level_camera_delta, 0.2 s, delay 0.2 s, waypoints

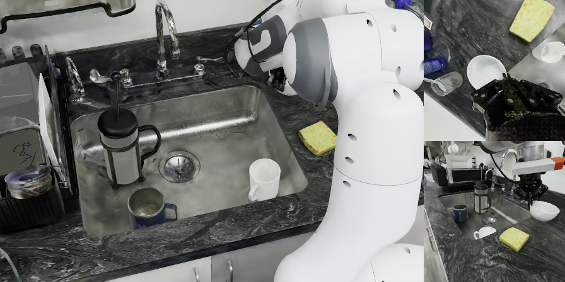R 184 923 1016, 11 98 18, -54 21 -81, 6. Camera 1001, 1 75 67, 100 -1 0

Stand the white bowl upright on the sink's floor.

R459498479501503498494
